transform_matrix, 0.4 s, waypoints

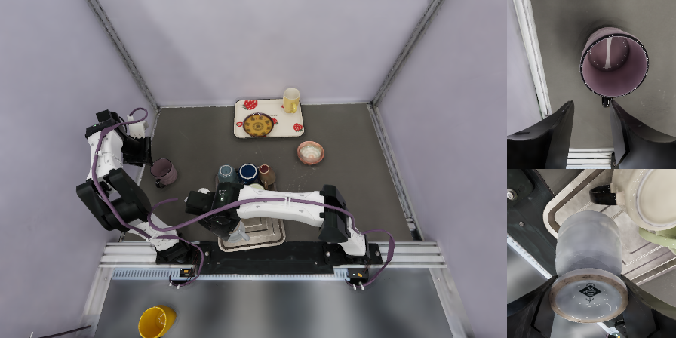R 71 118 141, 12 19 -97, 85 -53 0, 63. L 315 463 150, 34 0 -94, 0 -100 0, 39. Camera -108 18 852, 48 3 -88, 0 -100 -4
right matrix: 0.514 0.849 0.121 0.071 0.827 -0.528 0.192 0.118 0.227 0.001 -0.974 0.141; gripper: 0.063
left matrix: 0.939 0.002 0.343 0.315 0.003 -1.000 -0.003 0.463 0.343 0.004 -0.939 0.150; gripper: 0.039

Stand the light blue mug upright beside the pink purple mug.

right matrix: 0.551 0.830 0.081 0.076 0.786 -0.549 0.284 0.118 0.280 -0.092 -0.955 0.206; gripper: 0.021
left matrix: 0.939 0.011 0.344 0.315 0.045 -0.995 -0.092 0.443 0.341 0.102 -0.935 0.155; gripper: 0.040
